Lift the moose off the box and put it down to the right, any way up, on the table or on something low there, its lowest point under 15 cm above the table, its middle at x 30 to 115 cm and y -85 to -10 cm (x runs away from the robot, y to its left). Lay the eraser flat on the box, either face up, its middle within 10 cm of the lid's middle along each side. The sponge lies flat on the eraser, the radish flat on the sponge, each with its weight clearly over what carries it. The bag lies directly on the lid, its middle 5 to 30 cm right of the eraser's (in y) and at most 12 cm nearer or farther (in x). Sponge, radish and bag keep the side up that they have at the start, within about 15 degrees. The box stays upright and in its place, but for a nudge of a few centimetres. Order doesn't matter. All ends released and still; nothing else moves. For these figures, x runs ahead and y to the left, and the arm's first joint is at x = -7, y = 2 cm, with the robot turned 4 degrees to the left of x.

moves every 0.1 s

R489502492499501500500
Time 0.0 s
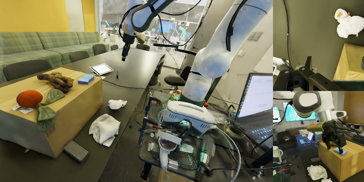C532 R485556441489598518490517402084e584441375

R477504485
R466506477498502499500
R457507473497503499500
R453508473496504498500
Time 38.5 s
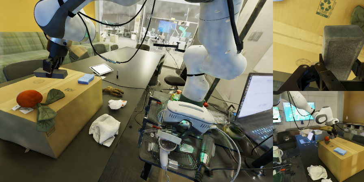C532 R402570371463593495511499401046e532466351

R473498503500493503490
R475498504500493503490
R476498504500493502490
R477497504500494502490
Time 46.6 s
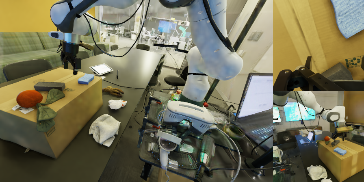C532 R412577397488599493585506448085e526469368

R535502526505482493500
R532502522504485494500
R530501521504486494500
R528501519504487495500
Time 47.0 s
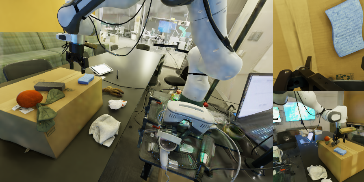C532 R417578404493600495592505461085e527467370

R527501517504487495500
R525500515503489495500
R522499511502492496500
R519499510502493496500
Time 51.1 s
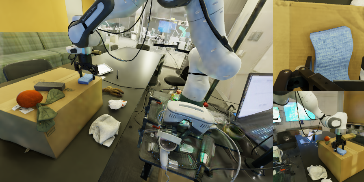C532 R429591411503600501598497482085e526469373

R492505501500500503500
R493505501
R494505501
R496504500
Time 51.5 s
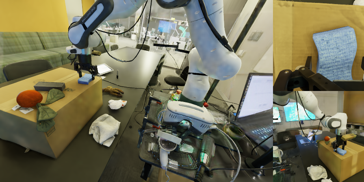C532 R428592411501600501598499481085e526469373

R497502500
hold
hold
hold
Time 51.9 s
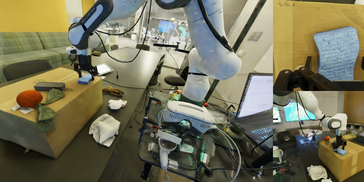C532 R428593411500600501598500481085e525470373

hold
hold
hold
R500499500500500500460
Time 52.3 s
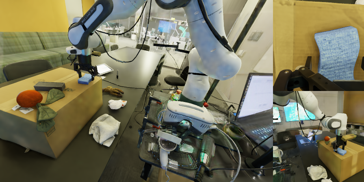C532 R428593411500600501598500482085e525470373

R500499500500501500460
R501499500500501500460
R501500500500500500460
R501500500500500500460
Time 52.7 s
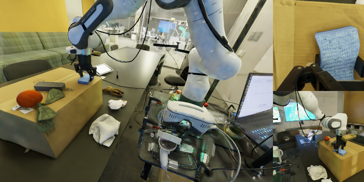C532 R427593411500600500598500482059e525470373

R501500500500500499460
R501500500500500499460
R501500500500500499460
hold
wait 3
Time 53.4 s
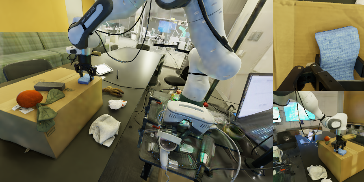C532 R427593411500600500598500482058e525470373

hold
hold
R500487500
R500473501
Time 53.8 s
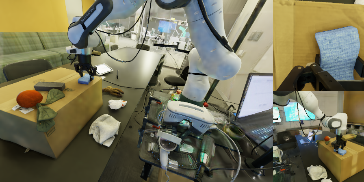C532 R427592411501600500598499482058e526469373

R495456496500502500490
R493443490501505501490
R490451485501513500490
R488464481501520500490
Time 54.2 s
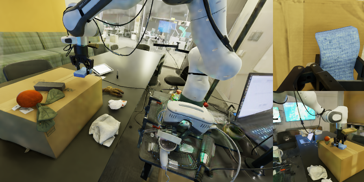C532 R424578408500600499597500476058e528466372

R486482479502525499490
R483495478502528499490
R479502477502529499490
R475505477502529499490
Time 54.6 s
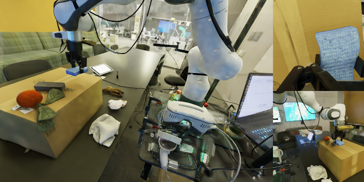C532 R419575400500600499588499453058e528467369

R473506477502530499490
R471506477502530499490
R470505476501531500490
R469504476501531500490
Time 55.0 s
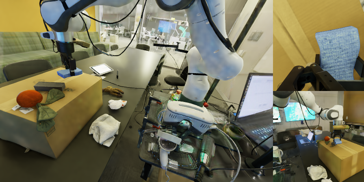C532 R413575392501600500574499432058e524471365

R469504476501530500490
R469504476501530500490
R469505476501530500490
R470505478501529500490
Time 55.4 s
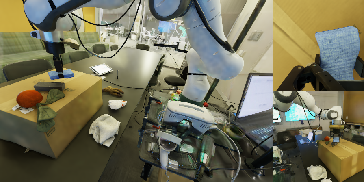C532 R405576382501600499549499413058e520478362

R476505486501523500490
R478505489501520500490
R481504491501518500490
R482504492501517500490
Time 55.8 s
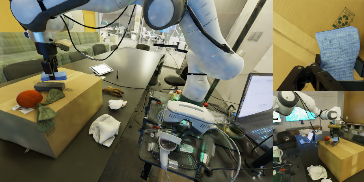C532 R400577377501600500533499405058e516484360

R484503493501515501490
R487503495501512501490
R489503497500511500490
R490503497500511500490
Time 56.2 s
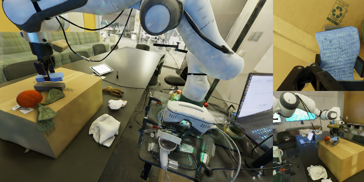C532 R397577374501600500524500403058e515487360

R490503497500511500490
R489503497500511501490
R490503499500510501490
R493503501500507500490
